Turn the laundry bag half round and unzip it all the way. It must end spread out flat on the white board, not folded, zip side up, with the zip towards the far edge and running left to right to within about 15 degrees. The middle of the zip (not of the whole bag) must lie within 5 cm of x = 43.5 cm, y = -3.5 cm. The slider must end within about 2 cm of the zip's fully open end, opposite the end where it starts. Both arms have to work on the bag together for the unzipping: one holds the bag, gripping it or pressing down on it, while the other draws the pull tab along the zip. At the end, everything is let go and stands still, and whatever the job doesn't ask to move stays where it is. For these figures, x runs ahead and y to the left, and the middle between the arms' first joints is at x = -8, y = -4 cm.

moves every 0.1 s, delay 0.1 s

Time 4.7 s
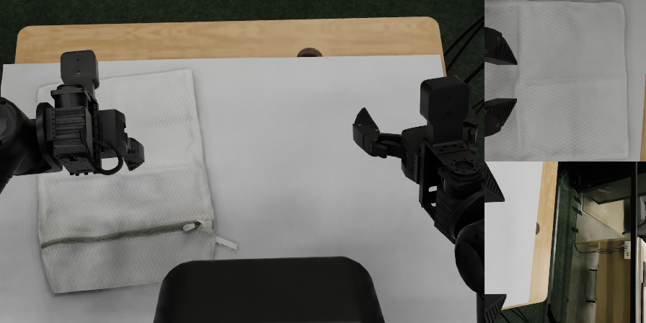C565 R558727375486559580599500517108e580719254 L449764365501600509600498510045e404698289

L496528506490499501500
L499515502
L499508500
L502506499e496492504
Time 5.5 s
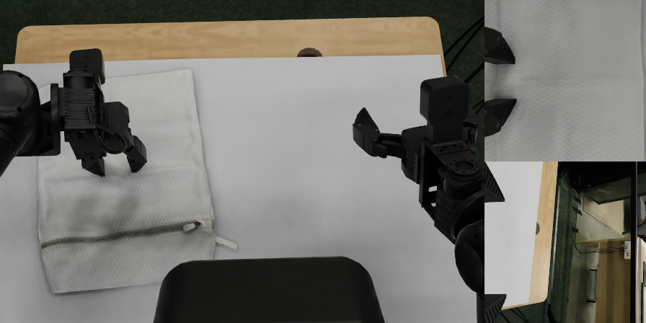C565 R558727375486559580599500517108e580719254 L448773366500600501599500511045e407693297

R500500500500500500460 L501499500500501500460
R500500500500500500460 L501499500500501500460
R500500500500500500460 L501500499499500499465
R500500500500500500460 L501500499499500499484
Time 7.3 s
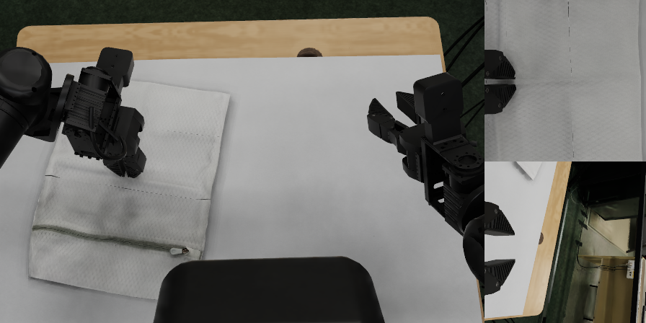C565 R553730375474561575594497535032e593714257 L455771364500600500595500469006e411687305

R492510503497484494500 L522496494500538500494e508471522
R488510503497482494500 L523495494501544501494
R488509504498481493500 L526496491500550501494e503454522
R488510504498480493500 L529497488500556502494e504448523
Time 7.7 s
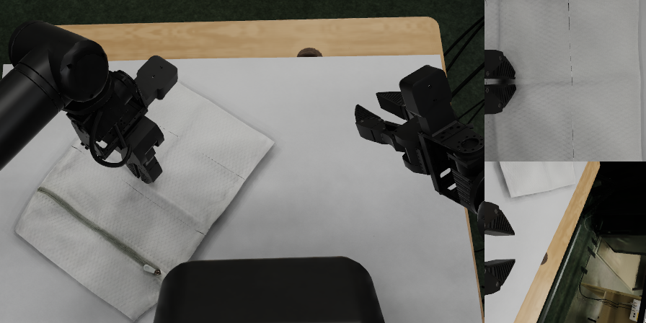C565 R547733376461566564581492558032e608704264 L463770362502600500573499431006e415677311

R488511503498480493500 L527497485500561502494e507446522
R488511503498480493500 L525499480499563503494e509452518
R488511504497480493500 L520500478498561505494e512460514
R489510505497480493500 L517502480499553504494
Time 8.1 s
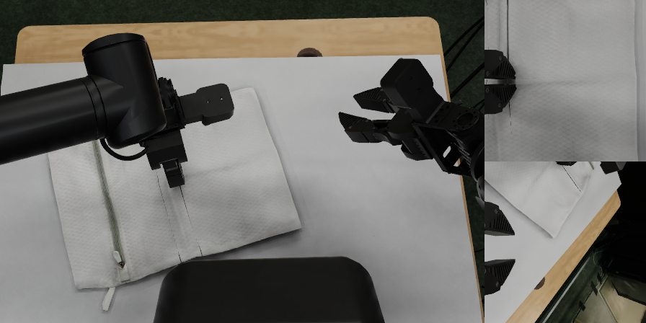C565 R541738376450572547559488580032e616693274 L476769358502600500503500400006e418663318

R488509505498480494500 L518501487500545502494
R487509505498481494500 L518501490500542502494
R487510504498481494500 L520500491500542501494
R486509505498480494500 L519500493500542501494
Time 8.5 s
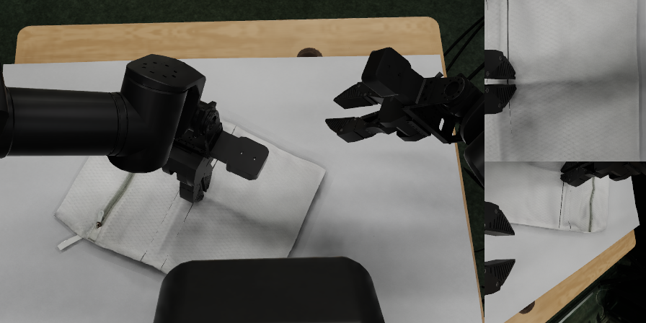C565 R536742377445578529532488594032e616687285 L485770353500600499441500420006e425656321

R487509505498481494500 L519500494500540501494e515502504
R487508505498482495500 L519500494500538500494e516506503
R488508504498484495500 L519501492499534499494
R489507505499486495500 L517500494500531500494
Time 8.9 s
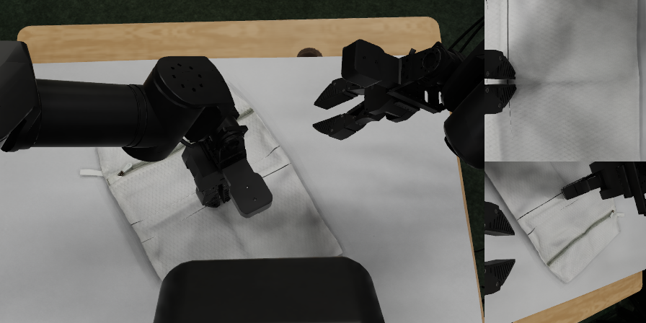C565 R531747378446583511504490599032e610685294 L493770350500600499406500465006e432656323

R490505504499487497500 L513503497501525501494
R492504503499489497500 L512505498500522500494e514513500
R495504503499492497500 L509506498500518500494e509517499
R494503502499494498500 L509508496499513499494
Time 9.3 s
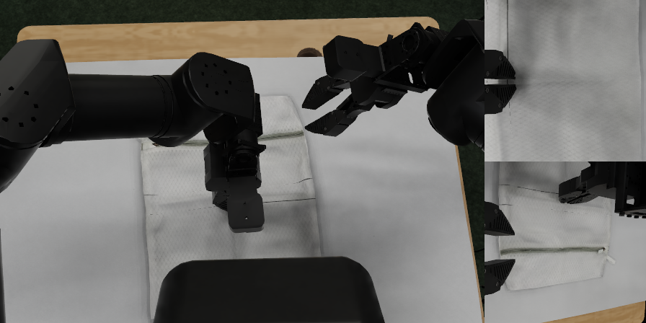C565 R527749378449586501487492599032e605684301 L497772349499600500400499499006e439658323

R498502502500497499500 L507504497500507499494
L502501499
hold
hold
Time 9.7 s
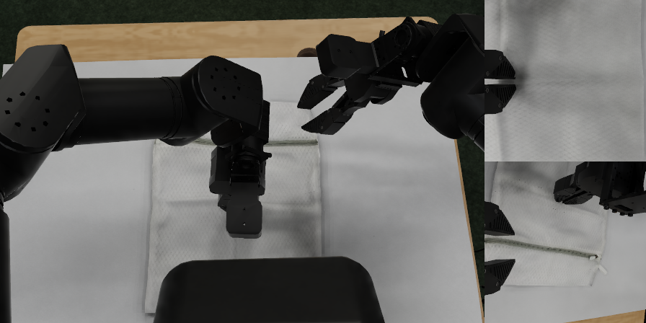C565 R527749379449586499485492599032e603684302 L499773348500600500400500505006e440660323

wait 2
L500500501500500500514
L501500501500500500510
L501500500500500500508
L501500499
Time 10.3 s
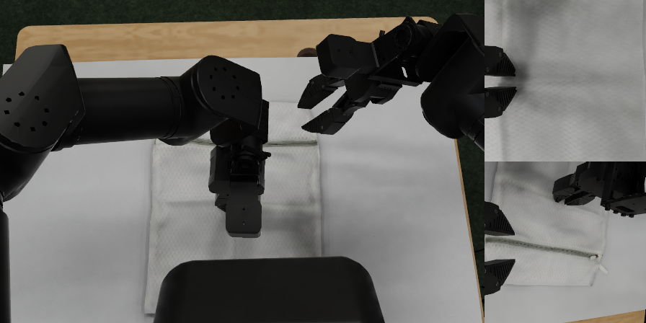C565 R527749379449586499485492598032e603684302 L499773348500600500400500505015e440660323

hold
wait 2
R490500500 L500494500
R481501500 L500488500
R468502499 L494480504500498494500
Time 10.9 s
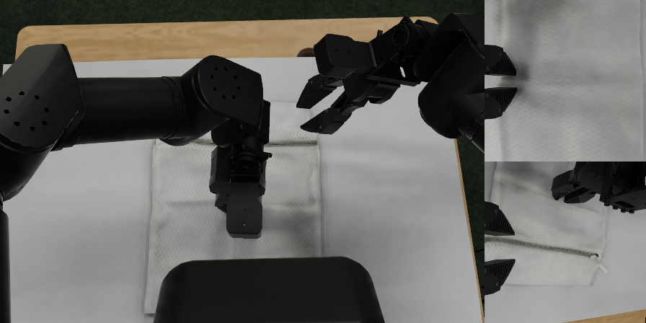C565 R524749379450586500485492599032e601684304 L499771348500600500400500505015e436659323

R462503499 L488475508500496488500e455494494
R454504499 L470479518501495481500e434498485
R451506499 L461484521501494474500
R449507498 L450499523500492474500
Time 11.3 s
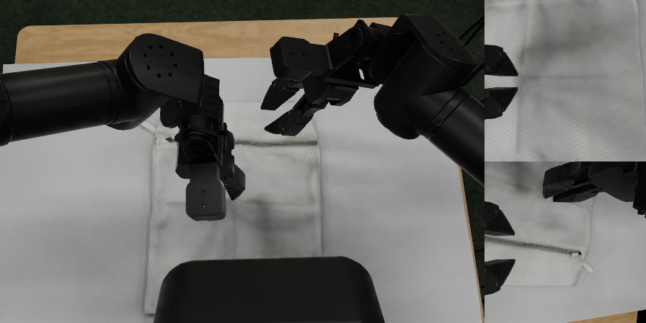C565 R507751379450586500485492599032e591687308 L489762354527596502404527499015e419659318

R450508499 L452509524500492474500
R451510499 L462519518500493481500
R452512498 L473523512500494487500
R458512498 L490517504500497492500
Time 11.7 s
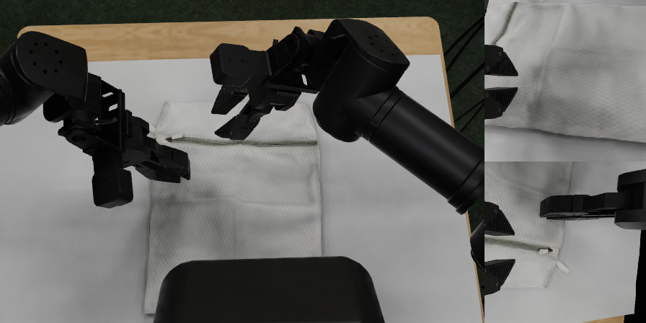C565 R487756379450586500485491598032e577689312 L476767362556583506418556492015e406663312

R464511498 L492513502
R474509499 L498507502
R480508498 L499505502
R490505500 L499503500
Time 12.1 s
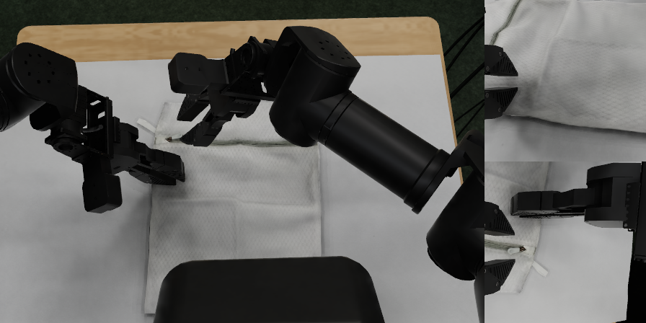C565 R476760379450586500485492599032e567690313 L475771362557582507419558491015e406666311

R496501499 L498502499
L498501500
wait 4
R496506502 L499502500
R493512504 L499502500
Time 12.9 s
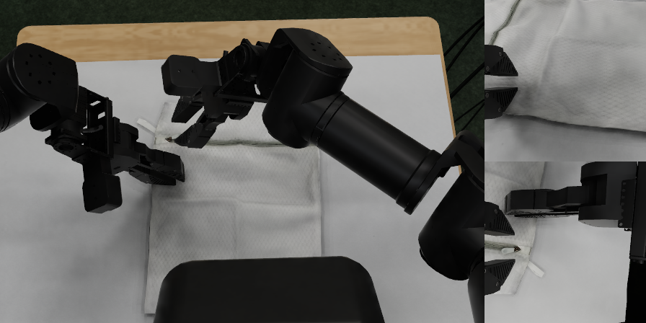C565 R475761379449586500485492598032e563690313 L474771362557582507419558491015e406666311

R491516503 L500502499
R491516503 L500503499
R493512501 L500503499
R495507500 L500503499
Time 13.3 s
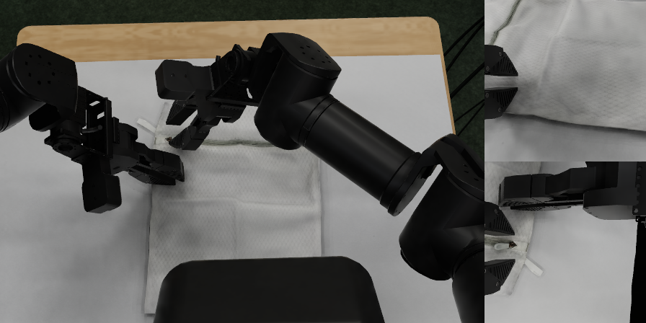C565 R471767380450586499485492599032e559690313 L474771363557582507419558491015e406666311

R497503500 L500503499
Re501496503 L500503499
Re502496503 L500503499
R502500501 L500503499
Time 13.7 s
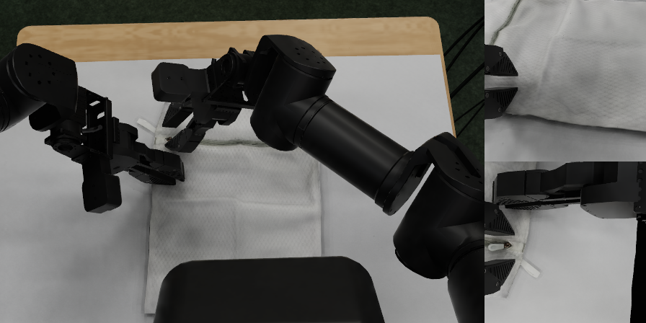C565 R471768380449586499485492598032e557689313 L474771363557582507419558491015e406667311

L500503499
L500503499
L500503499
L500503499
L500503499
L500503499
L499503499
L499503499
L499503499
R500500500500500500468 L499503499
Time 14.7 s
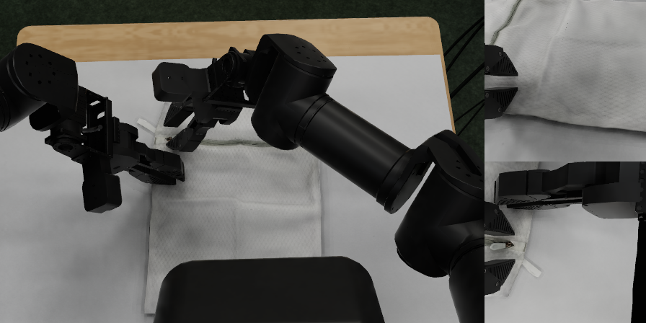C565 R471768380450586499485492598032e557689314 L474771363558582507419558491015e406667311

R500500500500500500468 L500503499
R500500500500500500478 L500502499
R500500501500501500490 L499502498
R500500501500501500490 L499503498
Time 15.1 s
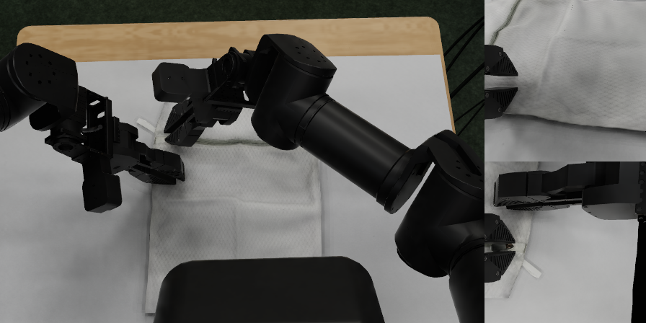C565 R471768380450586499485492599011e558689314 L474771363558582507419558491015e406667311

R500500501500500500490 L499503498
R507500500 L499502498
R514500500 L499502498
R522500500 L499503498
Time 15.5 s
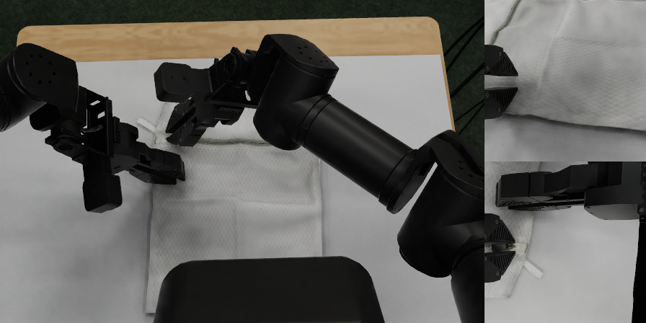C565 R473768380450586499485492598011e561689313 L474771363558581507419558491015e406667311

R526500500 L499503498
R532500500 L499502498
R536500500 L499502498
R540500500 L499502498
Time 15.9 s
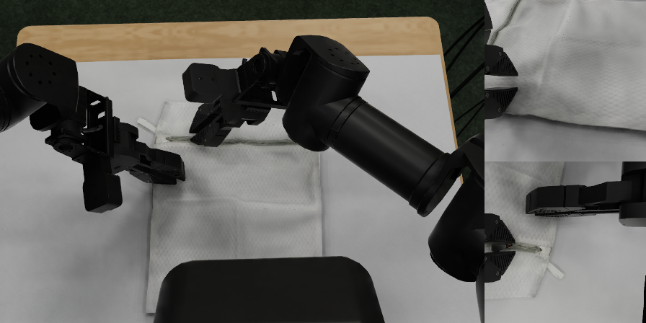C565 R485768380450586499485492598011e571690312 L474771363558581507419558491015e406667311

R541500499 L499502498
R542500499 L499502498
R542500500 L499502498
R542500500 L498502498
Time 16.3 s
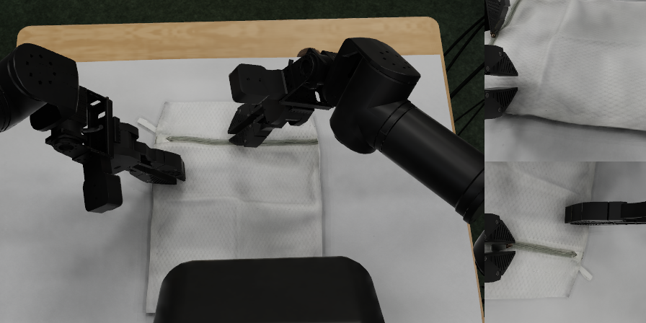C565 R502768380450586499485492598011e583690309 L475771363558582507419558491015e406667311

R542500499 L499502498
R540500499 L499502498
R539500499 L499502498
R535500500 L499502498
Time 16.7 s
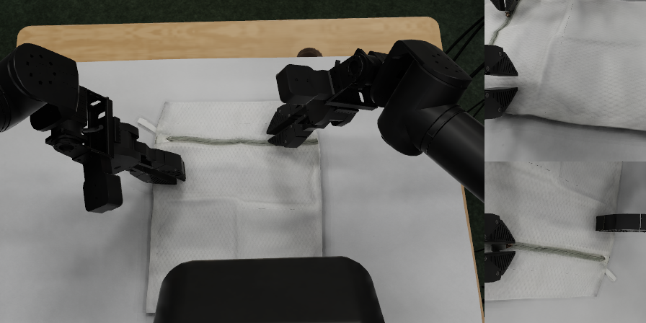C565 R518768379450586499485492598011e593689305 L475771363558582507419558491015e406667311

R531500500 L499502498
R526500499 L498502498
R524500499 L498502498
R519500499 L499502498
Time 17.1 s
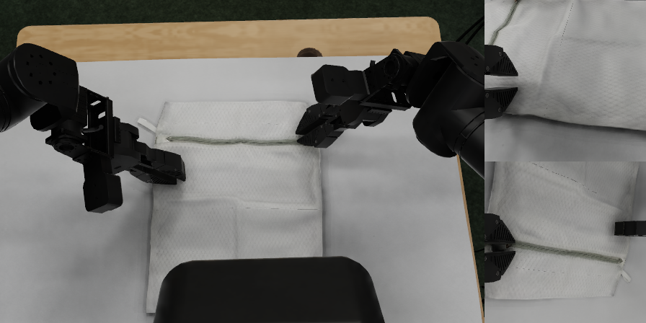C565 R529768379450586500485492598011e599687303 L475771363558581507419558491015e406667311

R515500499 L499502498
R508500500 L498502498
R503500500 L498502498
L498502498
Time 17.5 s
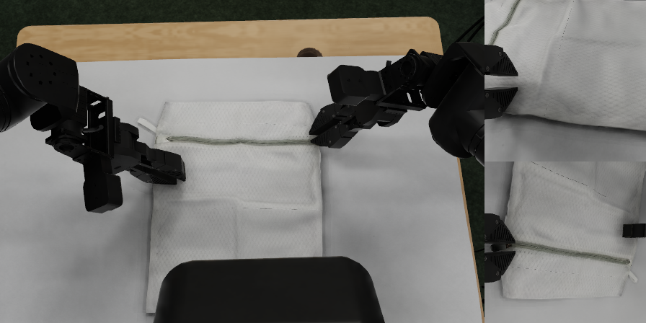C565 R533768379450586499485492598011e601687302 L475771363558582507419558491015e406667311

L499502498
L499502498
L498502498
L498502498
L499502498
L499502498
L498502498
L498502498
L499502498
L499502498
R500500500500500500522 L498502498
R500500500500500500522 L498502498
R500501500500500500518 L499502499
R500501499500500500507 L499502499
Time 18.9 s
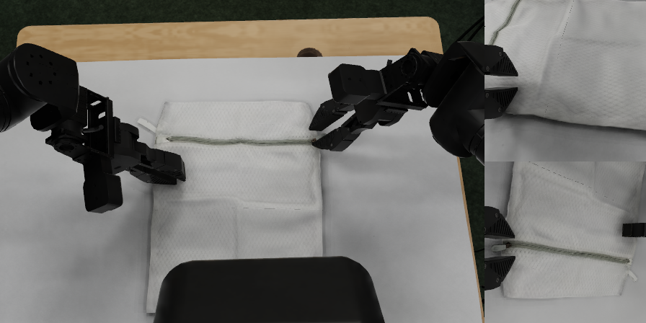C565 R533768379450586499485492599029e601687302 L475771363557582507419558491015e406667311

L498502499
L498502499
L499502499
L499502499
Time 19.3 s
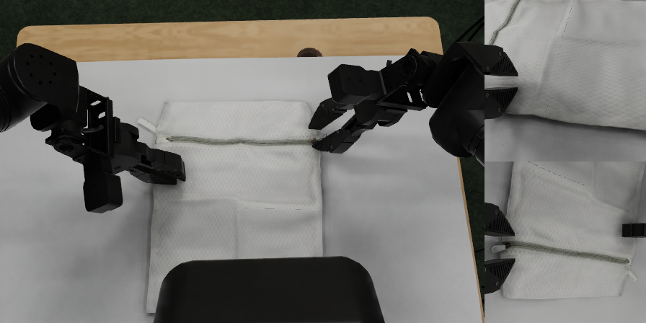C565 R533768379449586499485492599030e601687302 L475771363557582507419558491015e406666311

R503494499 L498495499
R504488498 L498488499
R508476497 L497473498
R510466497 L497460500
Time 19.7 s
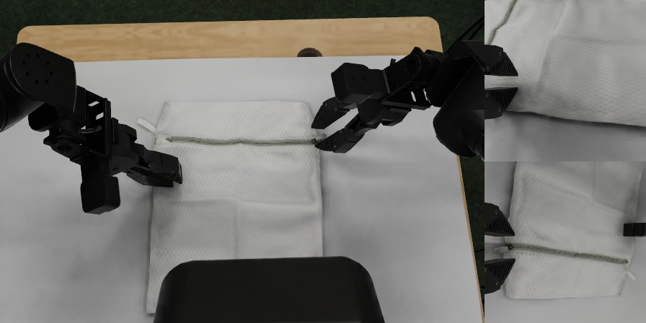C565 R534764378450586499485493599030e605685300 L473768361556583506418556490015e403664309

R519460496 L487454497
R526460494 L478453493
R532467493 L470461492
R532474493 L469468492
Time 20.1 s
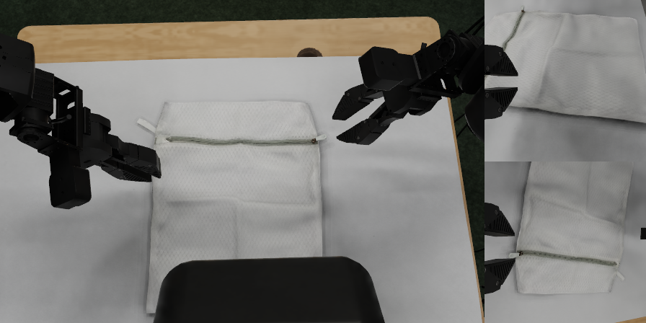C565 R544749375449586499485492599030e613679296 L463753357556582506418557490015e393657303

R524485495 L475479495
R516493496 L484487499
R506497497 L495492500
R503498499 L500494502
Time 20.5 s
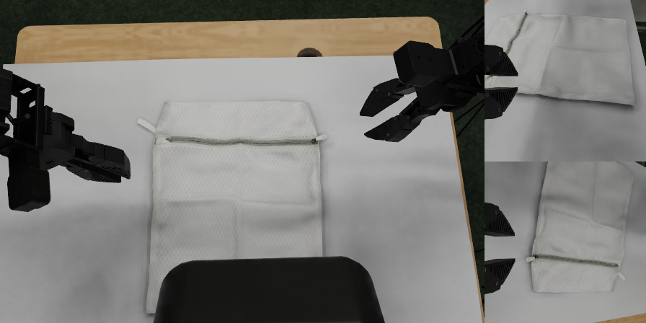C565 R551745373450586500485492599030e618675293 L455749354556582506418557490015e388654298

R500499500 L502495503
L502495503
L502495503
L501496503
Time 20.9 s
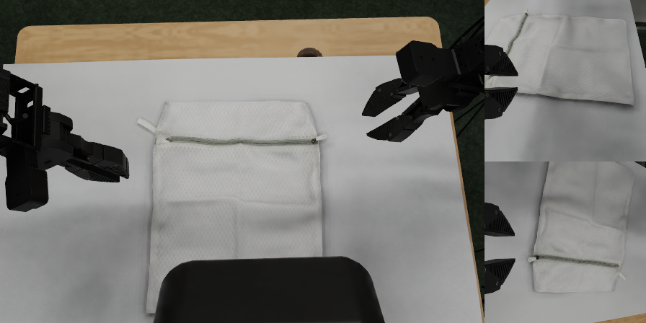C565 R551745373450586499485492599030e618675293 L455748355556582506418557491015e388654298

L501497502
L501498501
hold
hold
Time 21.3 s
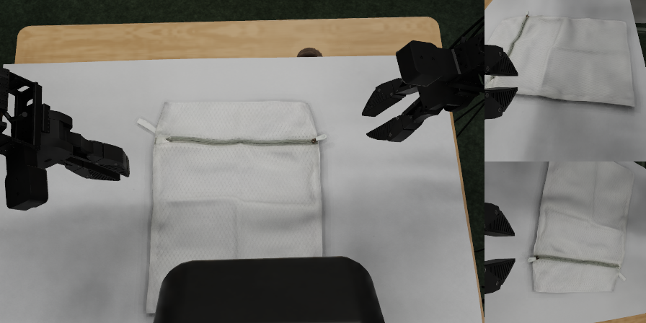C565 R551745373449586499485492599030e618675293 L455747355557582506419557491015e388653298

hold
hold
hold
hold
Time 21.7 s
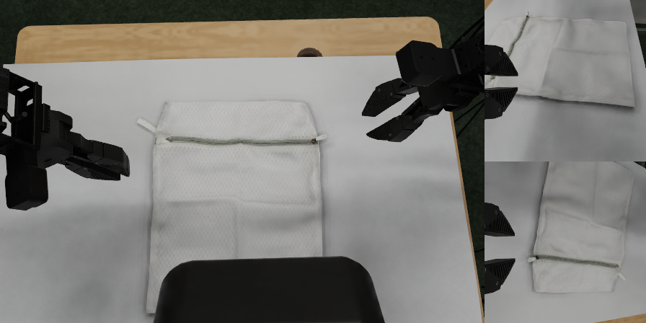C565 R551745373449586499485492599030e618675293 L455747355557582506419557491015e388653298

hold
hold
hold
hold
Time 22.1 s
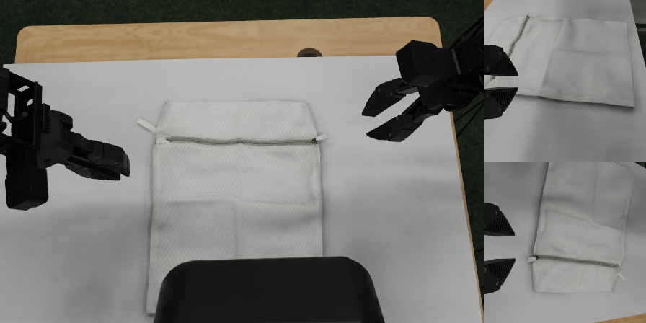C565 R551745373449586499485492599030e618675293 L455747355557582506419557491015e388653298

hold
hold
hold
hold
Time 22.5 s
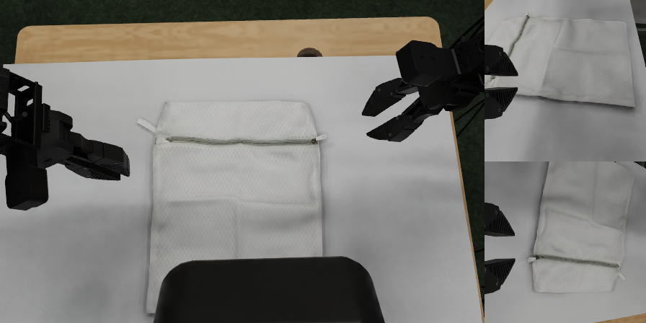C565 R551745373449586499485492599030e618675293 L455747355557582506419557491015e388653298

done
